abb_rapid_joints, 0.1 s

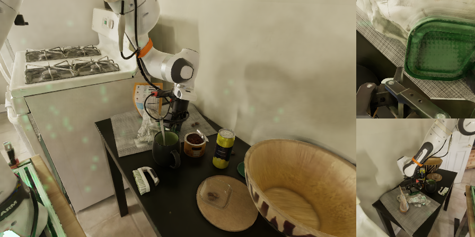R joints 5 38 0 -105 -3 124 81, 558 41 22, -31 -6 -95, 91 26 -31, 88. Camera 106 -430 512, 61 59 -53, 72 -70 4
MoveAbsJ [4.7,37.9,0.1,-104.6,-2.6,124.4,80.6], vmax, fine, tool0;
g_MoveTo 88.4;

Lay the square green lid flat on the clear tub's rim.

MoveAbsJ [5.2,38.6,-0.2,-104.4,-3.2,125.4,80.9], vmax, fine, tool0;
